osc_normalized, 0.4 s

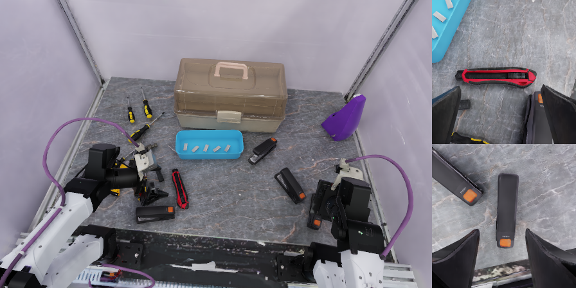R 167 -334 126, 68 -16 -72, -22 -97 1, 54. L 202 164 131, 37 -83 -42, -91 -41 0, 89. Camera -127 -19 854, 55 3 -83, 7 -100 1

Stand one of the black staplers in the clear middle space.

[0.001, -0.016, -0.073, 0.003, 0.003, -0.017, -0.21, 0.000, 0.000, 0.000, 0.000, 0.000, 0.000, -0.99]
